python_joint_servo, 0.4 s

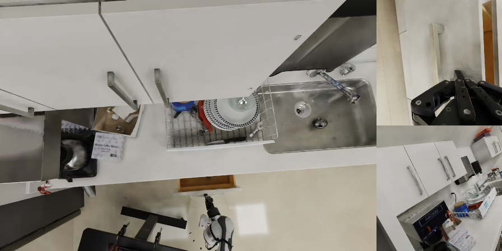R joints -78 86 27 -84 44 146 -42, 461 -350 -240, 65 44 -62, 66 8 75, 0. Camera 670 -182 1167, 16 3 -99, 19 -98 1
arm.servo_j([-1.354, 1.505, 0.465, -1.463, 0.767, 2.550, -0.729])
arm.gripper.move(0.000)

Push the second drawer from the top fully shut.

arm.servo_j([-1.209, 1.578, 0.517, -1.324, 0.805, 2.609, -0.654])
